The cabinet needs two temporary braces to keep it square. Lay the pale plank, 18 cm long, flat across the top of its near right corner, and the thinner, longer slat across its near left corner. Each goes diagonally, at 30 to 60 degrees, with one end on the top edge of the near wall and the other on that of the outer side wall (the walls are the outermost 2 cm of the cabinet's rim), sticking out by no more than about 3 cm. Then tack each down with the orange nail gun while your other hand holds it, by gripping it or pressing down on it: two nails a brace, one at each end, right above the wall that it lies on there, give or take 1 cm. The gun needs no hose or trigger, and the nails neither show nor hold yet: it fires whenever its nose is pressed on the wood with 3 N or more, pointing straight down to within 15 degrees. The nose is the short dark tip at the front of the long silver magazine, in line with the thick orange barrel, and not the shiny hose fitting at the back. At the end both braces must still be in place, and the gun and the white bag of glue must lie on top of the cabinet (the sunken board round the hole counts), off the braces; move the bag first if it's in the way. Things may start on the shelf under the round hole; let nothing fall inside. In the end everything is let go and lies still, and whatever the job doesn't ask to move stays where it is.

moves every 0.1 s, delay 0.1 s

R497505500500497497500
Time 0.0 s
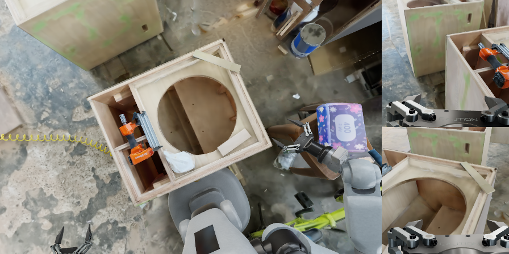C587 R585717260438558553566503575102e647681133 L387717166493558581600500508101e454679040

R494510499500494495500
R489518498499487491492e514471524
R487526498498483487492e517464536
R486529498498482485489
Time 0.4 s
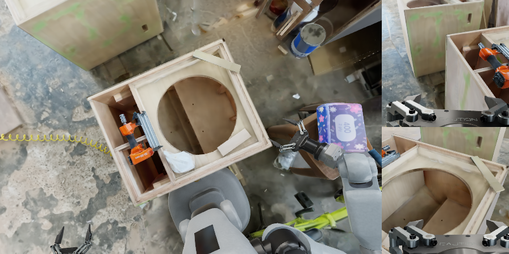C587 R581724260438566542552495585095e651675142 L387717166493558581600500508101e454679040

R486528498498482485493
R485526497498482485491
R485525497499481485493
R486525497499481485490
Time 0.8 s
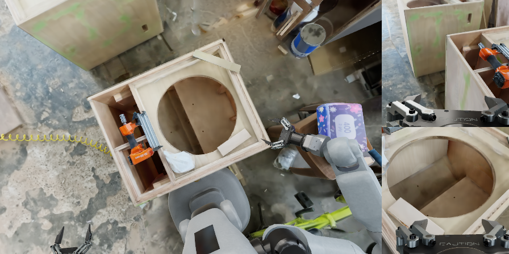C587 R575736258445580524526488596084e655667160 L387717166493558581600500508101e454679040

R486525498498482485493
R487525497498482485495
R487524496498482486500
R488524496498482486500
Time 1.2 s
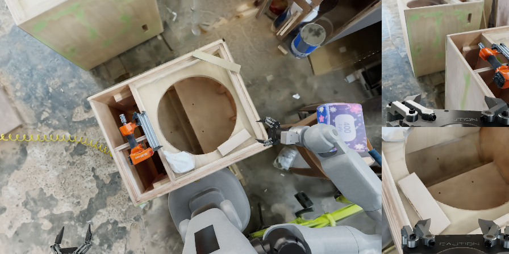C587 R570746257460591509496488599077e654664181 L387717166493558581600500508101e454679040

R489524496499482485500
R489523495499482485500
R489523493498481485500
R490523493498482485500
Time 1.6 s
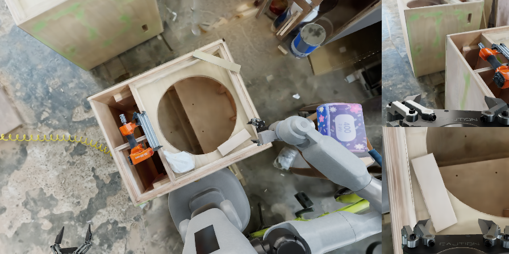C587 R566756255481598500467494594077e649665200 L387717166493558581600500508101e454679040

R491524492499482486500
R495522490499485488500
R497519489498488490500
R498512492499492494500
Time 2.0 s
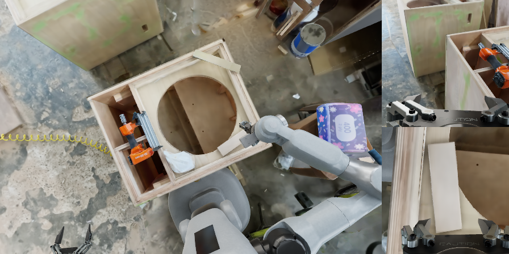C587 R563764253497600497448502586077e642666214 L387717166493558581600500508101e454679040

R499508494499495496500e492494512
R501504496499498498500e495493507
hold
hold
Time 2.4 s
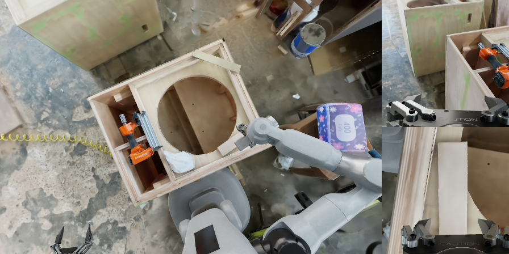C587 R563767250503600495443505582077e639666219 L387717166493558581600500508101e454679040

hold
hold
R499509500
R499518499
R500526496
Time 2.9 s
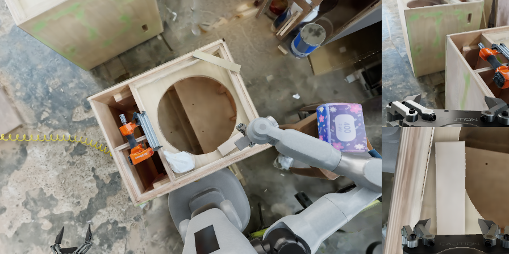C587 R562770251502600496443505582077e638666220 L387717166493558581600500508101e454679040

R501528496
R501522497
R502515498
R501507500500500500460
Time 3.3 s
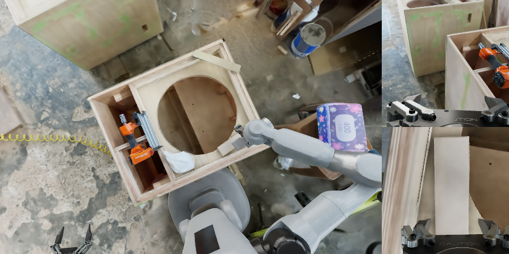C587 R562779250502600496443505582077e637667222 L387717166493558581600500508101e454679040

R501503499500500500460e498496503
R500501500500500500460e498495503
R499500504501500500460
R499500503501500500460
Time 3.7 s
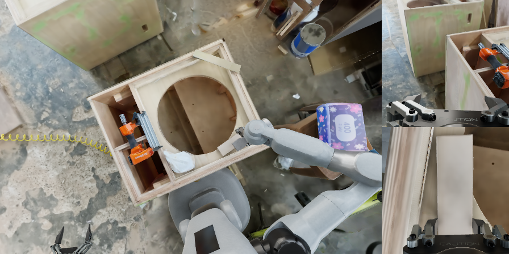C587 R563780249503600495443506582053e636666223 L387717166493558581600500508101e454679040

R499500503501500500460
R499500503
R499500503
R499500503
R499500503
R499500503
R499500503
R499500503
R499500503
R499489503
R499479503
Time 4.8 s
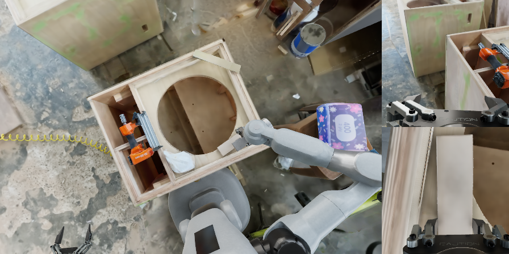C587 R563778249503600495443506582053e637666222 L387717166493558581600500508101e454679040

R494465507501499502490
R491458511502498503490
R494460515507491508490
R499467513510485511490
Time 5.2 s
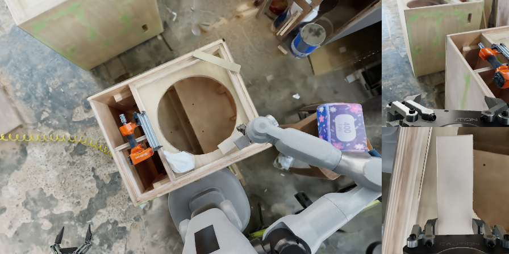C587 R561763254497600500438498578053e641665215 L387717166493558581600500508101e454679040

R519475505508482507490
R533479499506479504490
R540486497501482498490
R540489497498485493490
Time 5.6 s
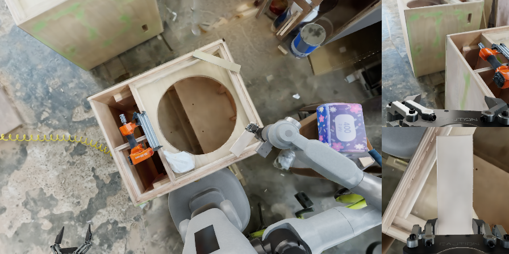C587 R573755254491599505419490557053e649666200 L387717166493558581600500508101e454679040

R530492500497490493490
R522494501496494494490
R510509500497496496490
R503524501
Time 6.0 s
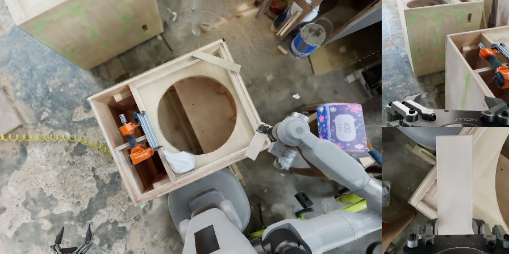C587 R583754255499600501412499547053e650666197 L387717166493558581600500508101e454679040

R501525496
R501517497
R500508499
R501503499
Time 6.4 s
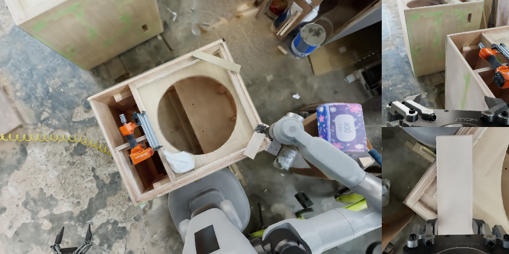C587 R583761255500600500412500547053e650666199 L387717166493558581600500508101e454679040

hold
hold
R501503497
R502505494
R501505494
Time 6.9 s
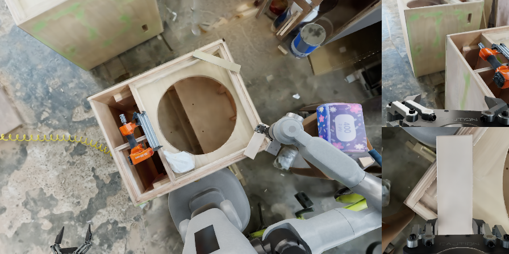C587 R584762254500600500412500547053e650666199 L387717166493558581600500508101e454679040

R500505496
R499503498500500500522
R500501498500500500522
R499500498500500500519
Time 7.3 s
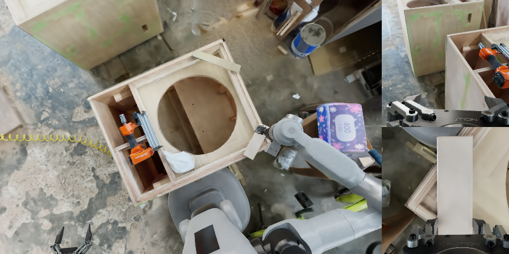C587 R584763254500600500412500547069e650666198 L387717166493558581600500508101e454679040

R499500498500500500506
hold
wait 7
R500489500
R500479500
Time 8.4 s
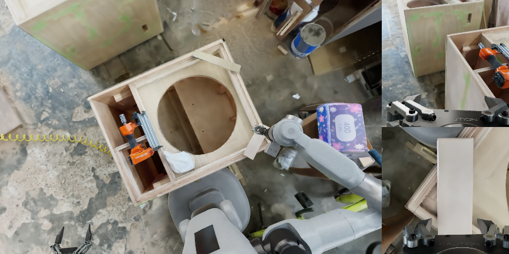C587 R584762252500600500412501548074e650666198 L387717166493558581600500508101e454679040

R495474509500503503500
R491474515500505504500
R485486533501512507500
R478499545500517511500
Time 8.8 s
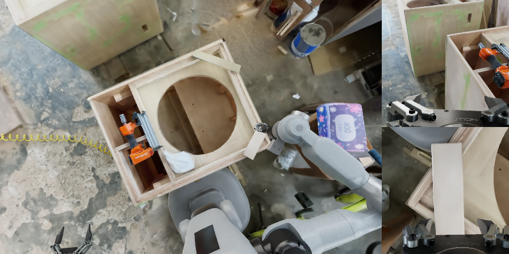C587 R580754257495600500415496553074e650666199 L387717166493558581600500508101e454679040

R478504550498520511500
R479503551497521510500
R478501552496521509500
R479501552495521508500
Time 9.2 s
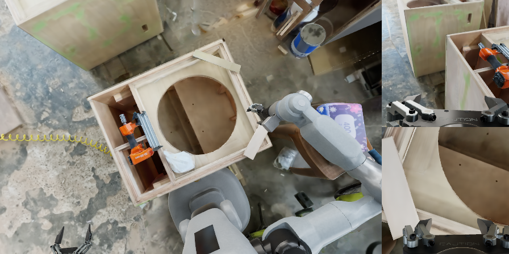C587 R568754278477597500438486577074e643664213 L387717166493558581600500508101e454679040

R479500552494521507495
R479499552494521507495
R478497553495521508500
R479497553494521508500
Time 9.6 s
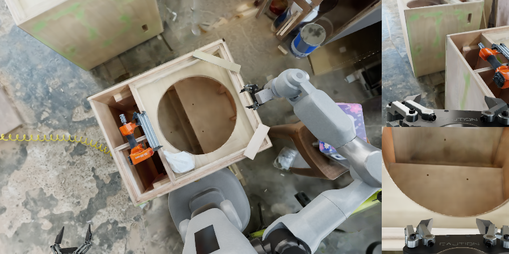C587 R556753298466594500466488593070e632663227 L387717166493558581600500508101e454679040

R479498553494521507500
R478498554495522507500
R478497553495522508500
R478498553494522508500
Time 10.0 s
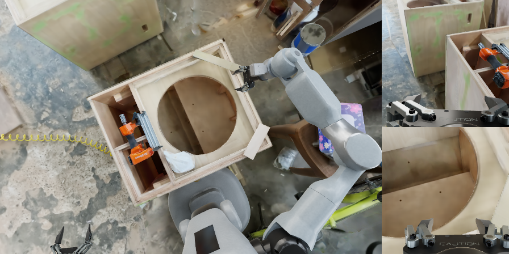C587 R546751319455589503497495600070e619665238 L387717166493558581600500508101e454679040

R480498550495521507500
R481498547496520507500
R485499538496517506500
R489500530497514505500
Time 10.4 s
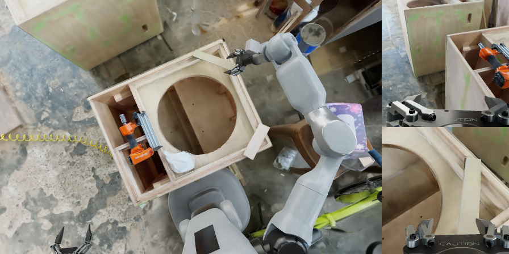C587 R536750337448585510524503597070e606669246 L387717166493558581600500508101e454679040

R493500521498509503500
R496500513499505502500e488499505
R498500506
R502501503
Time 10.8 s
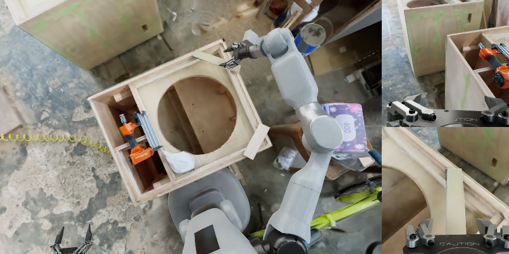C587 R534750342446583513532506594070e600670249 L387717166493558581600500508101e454679040

R500499502
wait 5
R498510500
R496519501
R495526499499499499500
